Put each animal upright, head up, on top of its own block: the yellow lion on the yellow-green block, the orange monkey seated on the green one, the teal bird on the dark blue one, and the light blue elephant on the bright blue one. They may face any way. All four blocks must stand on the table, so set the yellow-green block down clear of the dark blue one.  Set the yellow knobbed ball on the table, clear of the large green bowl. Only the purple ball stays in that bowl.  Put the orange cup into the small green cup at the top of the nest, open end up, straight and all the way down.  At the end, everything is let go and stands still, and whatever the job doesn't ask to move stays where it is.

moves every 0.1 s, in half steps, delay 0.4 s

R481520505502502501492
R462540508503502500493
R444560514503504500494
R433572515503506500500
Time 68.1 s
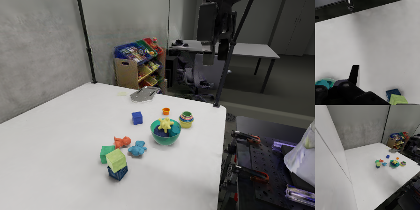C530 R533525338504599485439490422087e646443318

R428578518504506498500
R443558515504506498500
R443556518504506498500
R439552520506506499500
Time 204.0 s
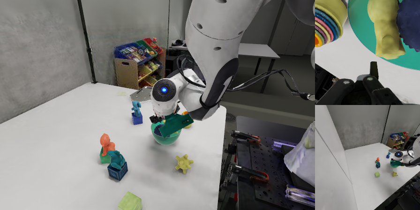C530 R510612414505574567410533470051e551479314

R496520517
R496516515
R500516513
R504514511
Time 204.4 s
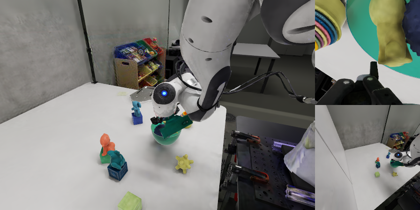C530 R511616418505574567411534469051e548484316

R508512509
R505510507
R503506505
R502504504
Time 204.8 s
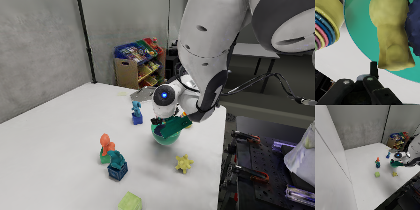C530 R511619420505574567411534469051e546487317

hold
R500502503500504503460
R500500503500502503460
R500500503500502503460
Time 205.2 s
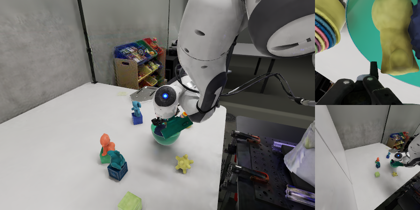C530 R511620420505574567412534468051e546488318

R499500502500502503462
R499498502500502500466
R499498502500500500466
R499498502500500500466
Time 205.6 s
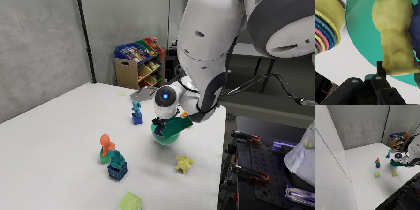C530 R512620421505575567411533469033e545488318

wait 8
R504474501
R508448499
R508418496
R509394486
R509374458489504501490
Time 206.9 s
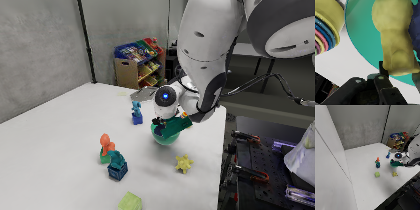C530 R511620421505575567410532470033e546488318

R509362435480508502490
R507398404469514506490
R505434384460516511490
R509472386460516511490
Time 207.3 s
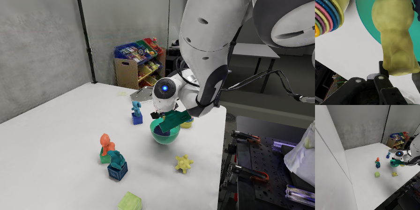C530 R509611424503573568410532470033e549483318

R505502387460514511490
R504520392463516511490
R502526400465514510490
R499532401467514512490
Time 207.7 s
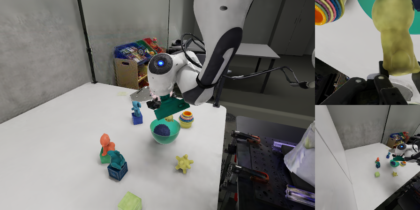C530 R506597415503580560407524473033e559465322

R496536401467514514490
R495536402467514514490
R493538401468514517490
R492538403469514519490
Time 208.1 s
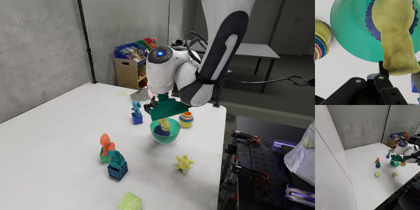C530 R504601402501589546403512478033e565459329

R492536406471512520490
R492538406472512521490
R492542406472514521490
R493544408473514520490
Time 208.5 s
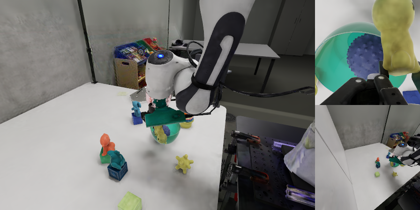C530 R500608390496594533401501485033e565460333

R493552408475514521490
R491554410477514522490
R492554416478514521490
R500540438484512513490
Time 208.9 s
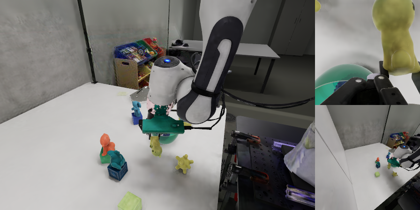C530 R497613377487597520401488493033e563461338

R504542454489510507490
R505542465492508504490
R503542468492506504490
R502536473493506502490
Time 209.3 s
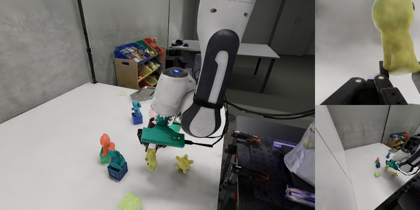C530 R494620366476597510403476500033e560465342

R501536480494504501490
R501532483
R498530483
R500528482
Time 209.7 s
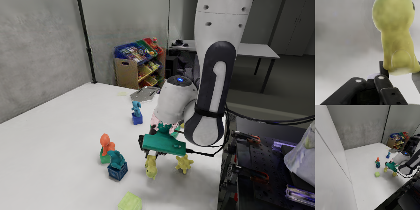C530 R494625363474596508404473503033e557469344

R500528482
R501528483
R501526483
R501520483
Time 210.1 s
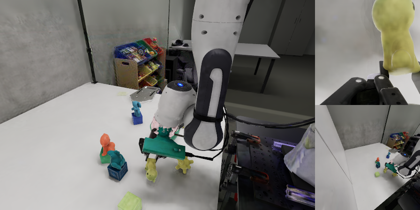C530 R494629363474596507404473504033e555472345

R501514483
R501510483
R502508481
R503506484497502500540
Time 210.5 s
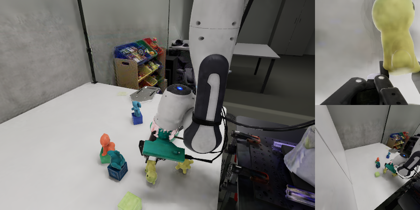C530 R494631363474596507404473504033e553474345

R503504490500502500540
R504502495500502500540
R503502497500500500531
R503500500500500500522
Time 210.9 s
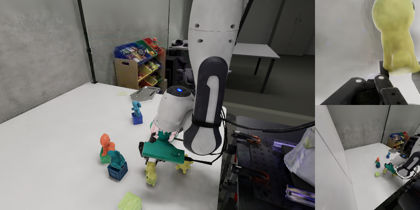C530 R494632361474596507404473505033e553475345

R503500500501500498512
hold
hold
hold
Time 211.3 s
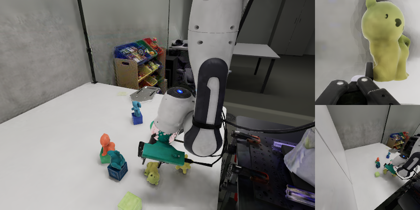C530 R494633361473596506404473506065e552476345

R503498505
R503498505
R503500503
hold
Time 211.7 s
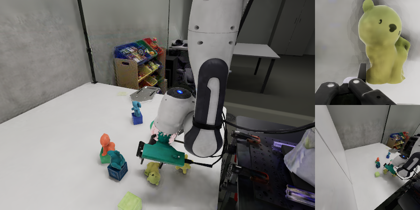C530 R494633360473596506404473506073e552476345

hold
hold
hold
hold
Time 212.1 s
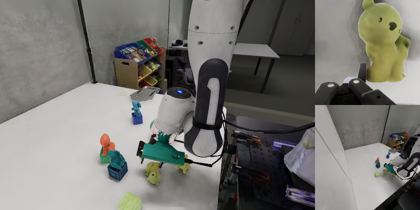C530 R494633361473596507404473506073e552476344

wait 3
R507472498
R514448496
R519434493496488499500
R524426486491476498500
R522440482487462494500
R520458488484452492500
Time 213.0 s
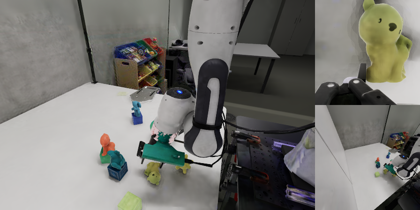C530 R494632360474596507404473506073e554474345

R516472493484446492500
R508482494484444492500
R499488492485442493500
R490492487484442494500
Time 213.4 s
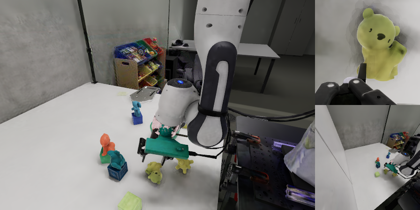C530 R496625357477597498403477495073e560469352

R484498484482442493500
R483504483482444493500
R479506485484444492500e513544563
R477506487485444493500e504546552
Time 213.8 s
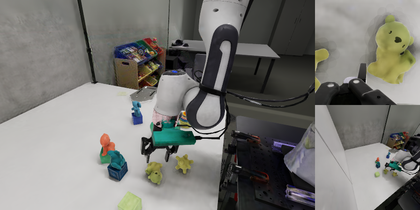C530 R500623356485598487405483475073e568467367

R477506484485444490500
R477504484485444490500
R477502487486446489500
R478502489486446489500
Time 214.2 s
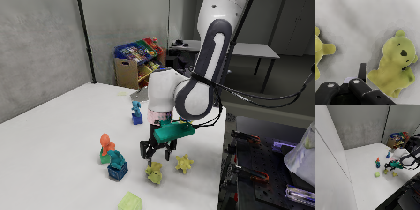C530 R502623354498598478414487451073e573470376

R478504492489446488500
R477506494490446487500
R477508494493446486500
R477508494495444488500
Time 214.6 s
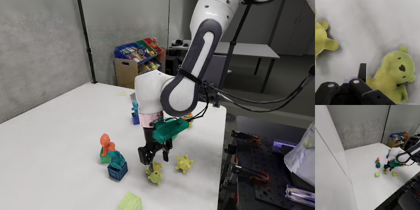C530 R502624351514596474429492430073e571475379

R475508495497444487500
R477508497497444487500
R476508498499446486500
R477510499499446486500e448542462
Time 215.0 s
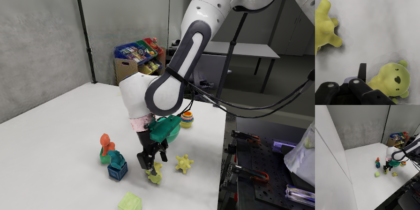C530 R503624348530592476448495415073e567479378

R476512501501446486500e448542457
R478512505503444487500
R478512505506444487500
R479512506506444487500
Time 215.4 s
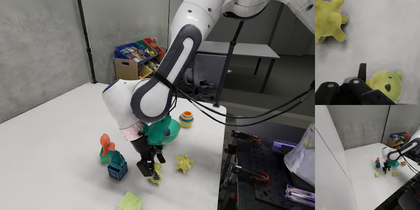C530 R504624345544588485472498404073e561484374

R478514508507444485500
R478514508507446485500
R476514506509446486500
R476514506510446488500
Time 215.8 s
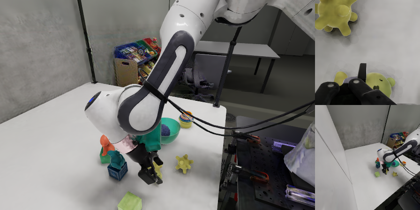C530 R504624343554584500499501400073e554487367

R476514506510446488500
R478512505510444488500
R478512505512444489500
R478512505513444490500
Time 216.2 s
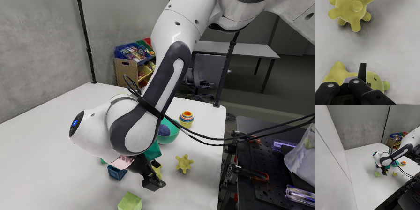C530 R504624341559577522529506404073e548491358

R479510503513446490500
R479510503513446490500
R480510502515446491500e487506437
R483510502515444491500e491502438
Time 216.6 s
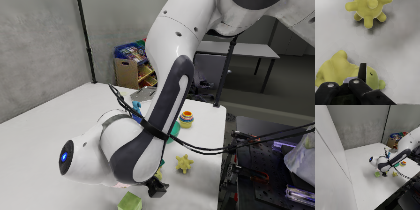C530 R504625340556572541551509414073e545493351

R484508500516444493500
R487504500518442494500
R487502500517442496500
R487502500517444496500
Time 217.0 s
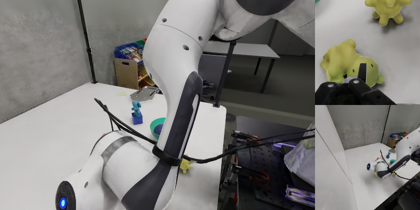C530 R503625338547565560571512431073e543495342

R488500498518444497500
R488498498518444497500
R488496495517442498500
R489496494517442501500
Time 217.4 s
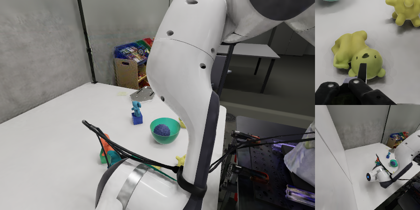C530 R503627336528556578589516457073e542495332

R489494494516444503500
R491492492516444506500
R486496507513456506500
R486500520508468506500
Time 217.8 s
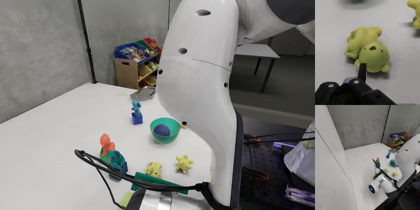C530 R503627335509548587596518480073e542495326

R484504526502478504500
R484506528500484503500
R486506520497488503500
R489508514493492502500
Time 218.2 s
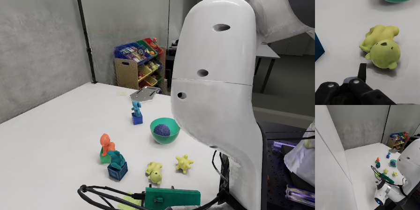C530 R503628334487539591598519506073e543495320

R488512511493494502500
R490514512492494501500e503488503
R490516512492494501500e503490505
R491514508492494501500
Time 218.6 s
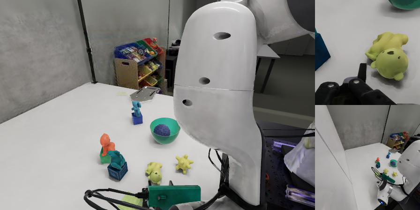C530 R501628338480535592597520513073e543496320

R492512501492494501500
R494510495492494501500
R494510492490494500500
R494510492490494500500
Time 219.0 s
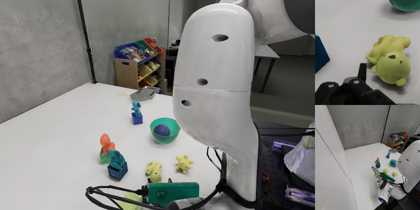C530 R501629341480535592597520513073e542496320

R494510492492494501500
R495506496493496502500
hold
hold
hold
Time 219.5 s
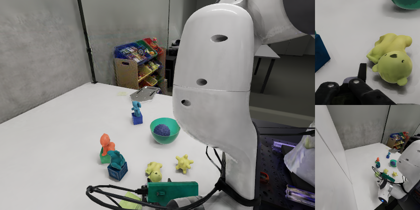C530 R500630341479536591597520514073e543496320

hold
hold
hold
hold
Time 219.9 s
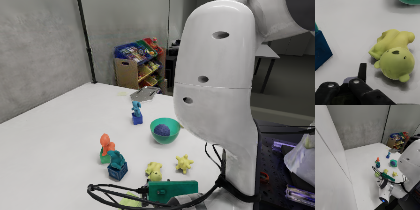C530 R500630341477538590596521515073e543495320

R497502503494498492500
R496502507487496487500
R491500514479494478500
R489494520473492470500
R488490521469490462500
R488488518468488458500
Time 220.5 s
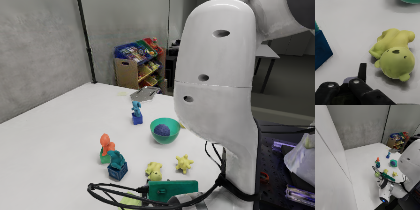C530 R500630340477539589596521515073e543494321

R490488515470488457500
R493488512472488459500
R496504517480490468500
R499516520486494476500
